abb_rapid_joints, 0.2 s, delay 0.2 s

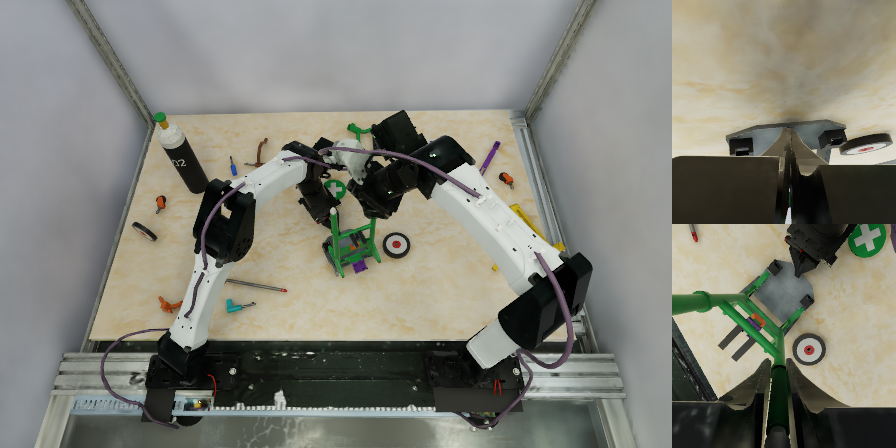R joints 35 88 93 -63 -17 -29, 275 -81 239, 23 54 -81, 92 -38 0, 12. L joints -32 140 117 -65 17 -63, 350 -6 15, -14 -26 -96, 52 -84 15, 0. Camera -158 -46 946, 49 4 -87, 1 -100 -4
T_ROB_R: MoveAbsJ [35.3,88.2,92.7,-63.4,-17.5,-29.3], vmax, fine, tool0;
T_ROB_R: g_MoveTo 11.7;
T_ROB_L: MoveAbsJ [-32.2,139.7,116.7,-65.4,16.9,-62.7], vmax, fine, tool0;
T_ROB_L: g_MoveTo 0.0;

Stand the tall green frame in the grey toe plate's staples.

T_ROB_R: MoveAbsJ [35.4,86.8,87.5,-59.3,-17.3,-29.1], vmax, fine, tool0;
T_ROB_R: g_MoveTo 0.0;
T_ROB_L: MoveAbsJ [-32.1,140.0,116.9,-65.9,15.4,-62.6], vmax, fine, tool0;
